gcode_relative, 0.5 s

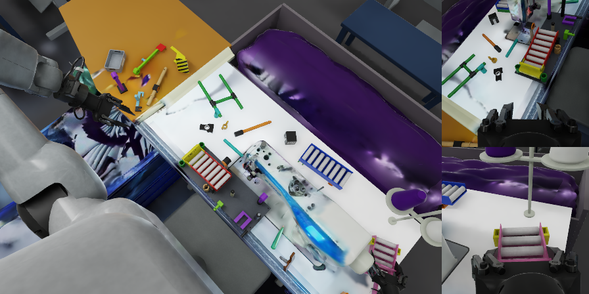R 533 -424 24, 72 33 -61, 41 -91 -1, 80. L 203 469 223, 41 -42 -81, -86 -49 -17, 42. Camera 137 -34 1086, 24 25 -94, 73 -69 0

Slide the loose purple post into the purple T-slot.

T1 G91 G1 X0.5 Y-0.9 Z3.2 A0.1 B-0.1 C-0.1 S39.6
T2 G91 G1 X-21.6 Y43.2 Z29.2 A26.0 B-10.8 C-22.4 S39.6
